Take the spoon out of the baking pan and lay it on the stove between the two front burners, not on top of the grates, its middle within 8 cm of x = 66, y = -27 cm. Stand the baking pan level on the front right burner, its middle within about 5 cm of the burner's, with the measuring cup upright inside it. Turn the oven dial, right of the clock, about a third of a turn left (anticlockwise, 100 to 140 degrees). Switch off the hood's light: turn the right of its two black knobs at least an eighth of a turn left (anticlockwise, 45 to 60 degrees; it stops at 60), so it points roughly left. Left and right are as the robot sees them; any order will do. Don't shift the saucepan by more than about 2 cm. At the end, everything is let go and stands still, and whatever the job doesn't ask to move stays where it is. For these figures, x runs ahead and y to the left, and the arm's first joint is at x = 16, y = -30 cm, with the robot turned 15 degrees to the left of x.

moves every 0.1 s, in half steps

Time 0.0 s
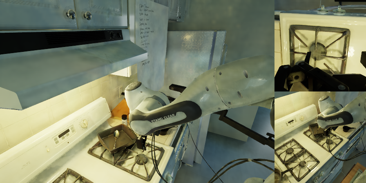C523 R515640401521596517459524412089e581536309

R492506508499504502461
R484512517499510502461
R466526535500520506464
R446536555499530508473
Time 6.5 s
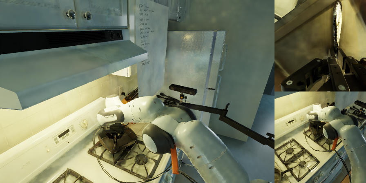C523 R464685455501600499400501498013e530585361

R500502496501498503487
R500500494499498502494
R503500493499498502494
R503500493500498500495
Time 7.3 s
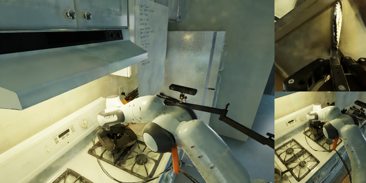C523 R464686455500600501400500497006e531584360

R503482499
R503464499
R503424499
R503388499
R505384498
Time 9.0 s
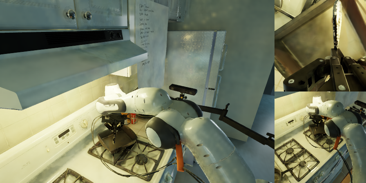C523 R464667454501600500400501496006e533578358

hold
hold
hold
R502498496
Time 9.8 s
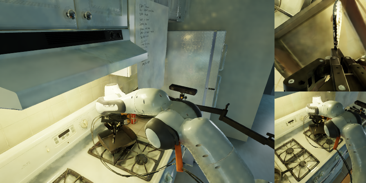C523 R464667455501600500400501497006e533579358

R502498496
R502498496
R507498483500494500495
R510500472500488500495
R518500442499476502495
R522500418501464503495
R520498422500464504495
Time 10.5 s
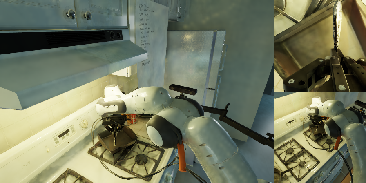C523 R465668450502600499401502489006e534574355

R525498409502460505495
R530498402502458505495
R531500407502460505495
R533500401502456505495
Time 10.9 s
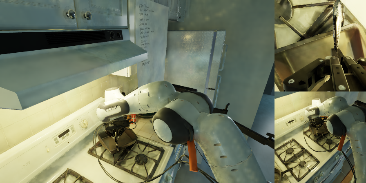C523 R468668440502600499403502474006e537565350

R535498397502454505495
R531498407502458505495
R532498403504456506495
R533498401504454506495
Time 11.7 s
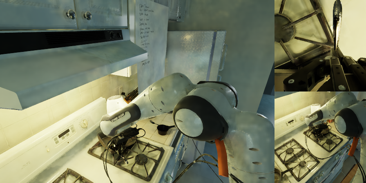C523 R476670413503600498421501438006e547550336

R528512414504462506495
R528522414506464507495
R523522429506470507495
R522534431504476506495
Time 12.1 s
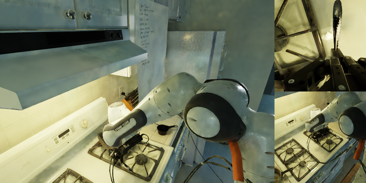C523 R479673401503600498431501428006e551547332

R522542433504478506495
R519540445504482506495
R517544444506482507495
R516542446505482509495
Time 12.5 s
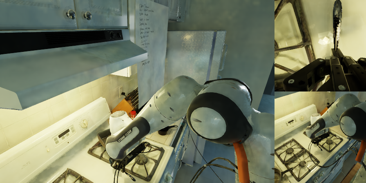C523 R482681393503600498436501424006e552546330

R513540449505482509495
R512536457503484508495
R508530466504488506495
R506524476504490506495
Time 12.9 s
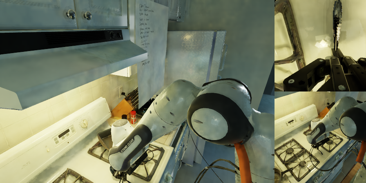C523 R484687386503600498439500421006e551546329

R501520483504490506495
R498516488504490506495
R496518494504492506495
R494520500504492506495
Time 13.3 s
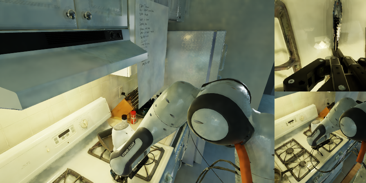C523 R485690384503600498440500420006e551546329

R493522501504494506495
R492522503504494506495
R492520503504494506495
R490516504504494506495
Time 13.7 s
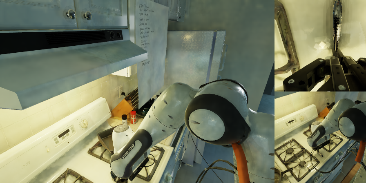C523 R485692384503600498441500420006e550546330

R490512504504494506529
R490508504504494506529
R490506504504494506528
R492504503504494506518
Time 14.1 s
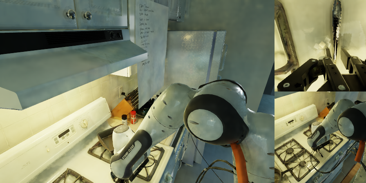C523 R485692384503600498441500420026e549547330

R492504503504494506509
R495506502502494505500
R497504501
hold
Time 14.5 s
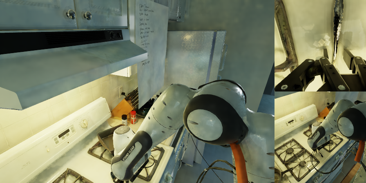C523 R484693384500600500443500418035e549547331

hold
hold
hold
hold
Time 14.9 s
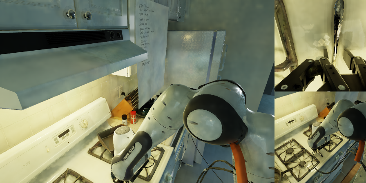C523 R484693384500600500443500418035e549547331

hold
hold
hold
hold
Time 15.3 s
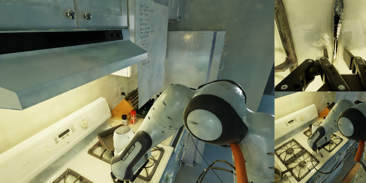C523 R484693384500600500443500418035e549547331

R500484500500504500505
R501468503499506502505
R501436509498514504500
R503406514496520505500
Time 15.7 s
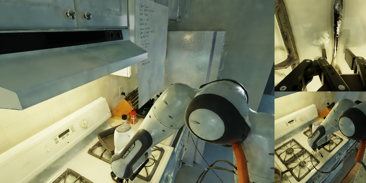C523 R484690386498600500441499420040e551546330

R507400520492530508500
R509404525492538510500
R509422530489546511500
R510440533487552510500
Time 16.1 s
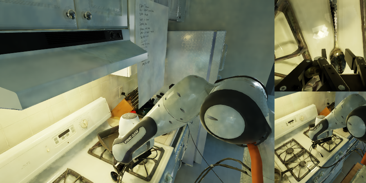C523 R484678391490599498428492431040e557543326

R509452536486554512500
R506456537486554512500
R505458539486554512500
R503456538484554513500
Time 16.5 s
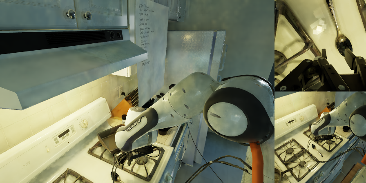C523 R485673397481598497414482452040e560542326

R502456538484556513500
R501454539484556513500
R502454538484554513500
R502456538485554515500
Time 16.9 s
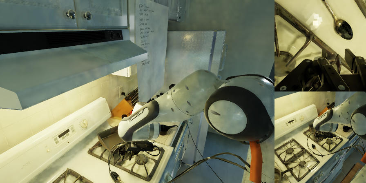C523 R485669404472596498407473477040e561541327

R501462539485554515500
R500468541485554515500
R498478545485554515500
R497484549487554516500
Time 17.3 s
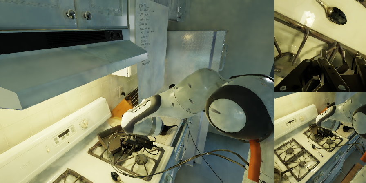C523 R486665411464593500407464503040e563541327

R495492552487556516500
R496496557487556514500
R495502559487556514500
R491504562487554514500
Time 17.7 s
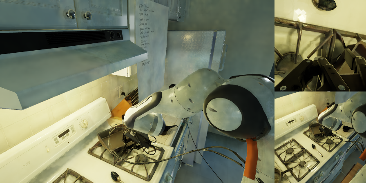C523 R487664417457590505413457525040e563542328

R491504562487554516500
R491504563487554516500
R491504562487554516500
R490504559487548514500
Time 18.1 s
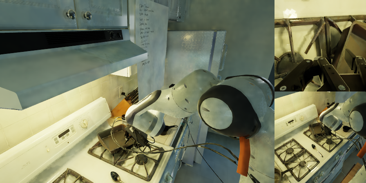C523 R488664425452586514429452551040e561543331

R489504547489540511500
R487502542492534510500
R485500535492530510500
R486500533492526510500
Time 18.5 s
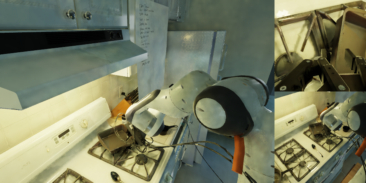C523 R488665430450585519440451563040e559544333

R485500531492524508500
R487500527493520506500
R485500526495520507500
R485500526495520507500
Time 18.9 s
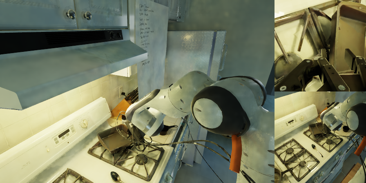C523 R488665433449583522447450569040e558545334

R484500522496516505500
R484500517496512505500
R484500513497508503500
R483498510497506503500
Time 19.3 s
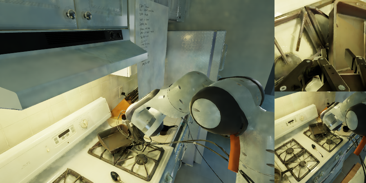C523 R489665434449583523450450571040e558545335

R484498508497504501500
R484498508497504501500
R486500507
R490502504
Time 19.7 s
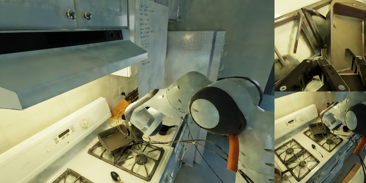C523 R487665435449583523452450572040e557546335

R495502502
hold
hold
hold
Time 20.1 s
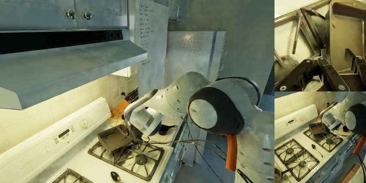C523 R486665436449583523452451573040e557546336

hold
hold
hold
hold
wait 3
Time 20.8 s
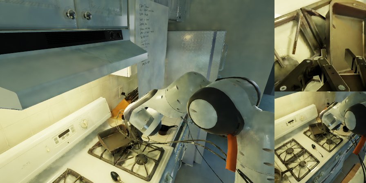C523 R486665436449583523452451572040e557546336

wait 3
R488524503
R472550510
R465564516
R460570522
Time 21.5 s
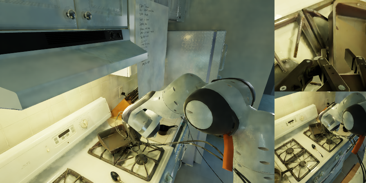C523 R485668435450583522452452573040e555547337

R459568526
R465556526
R468544525
R475532524
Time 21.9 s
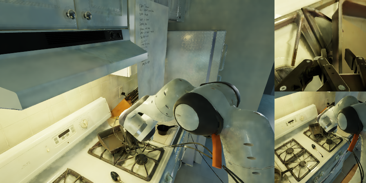C523 R481677437450584522452452574040e550552342

R478524521
R482518516
R486514513
R488510512
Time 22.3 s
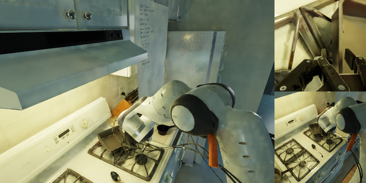C523 R479679438450584522452452573040e548554344

R491508511
R492506510
R492506510
R494506508501500503460
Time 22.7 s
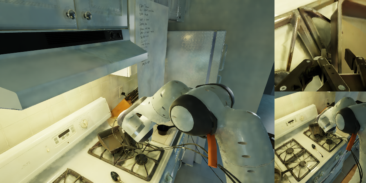C523 R478680438450583523452451573039e548554345

R497506507501500503460
R500504506499500502463
R500502504500500500473
R500498500500500500482
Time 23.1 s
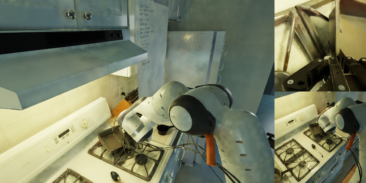C523 R478680440449583523453451573010e547555346

R500500496500500500491
R500498496500500500491
R500498496500500500491
R500498496
R500498496
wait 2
R502490496
R502482496
R502460496
R502440496
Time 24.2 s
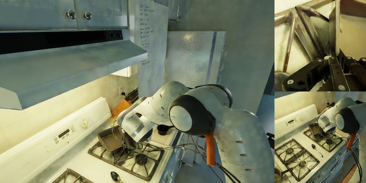C523 R478680440449583523452450572010e548555346

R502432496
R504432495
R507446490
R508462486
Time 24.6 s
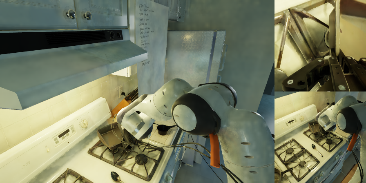C523 R477673441449583525452449572010e549553343

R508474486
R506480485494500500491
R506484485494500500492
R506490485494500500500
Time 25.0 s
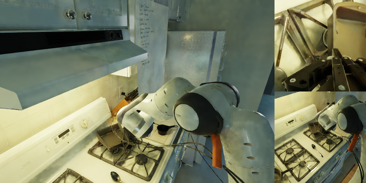C523 R477671441449582525452449572000e550552342

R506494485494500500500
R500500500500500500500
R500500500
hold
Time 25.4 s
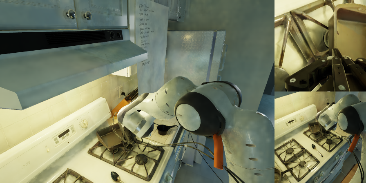C523 R478671440449583524452450572000e550551341

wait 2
R498502504
R501504509500500500536
R502506516500500500536
R501512522500500500533
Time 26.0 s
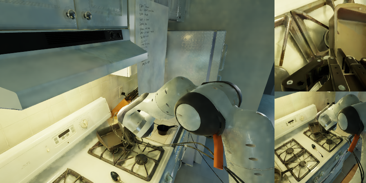C523 R478671440449583524452450572017e550551341

R499518528500498500524
R493528532498498499515
R485536535498498499506
R479544535
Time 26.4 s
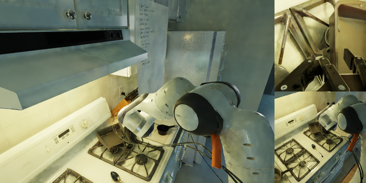C523 R478672441450583524453451573036e549552342

R475546533
R473542532
R474536530
R473532528
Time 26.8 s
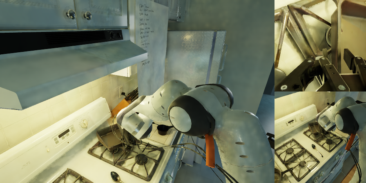C523 R477677443451584523452452573036e547555345

R474530526
R477524523
R479522524
R479522524
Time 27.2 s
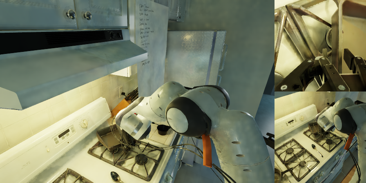C523 R475679443451584523452452573036e546557346

R482520523
R483520521
R484518522
R487516521
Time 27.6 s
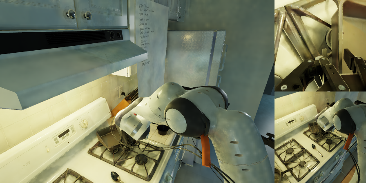C523 R475680444451584522452452573036e545558347

R487514521
R489514521
R490512518503498503464
R494510515501500503464
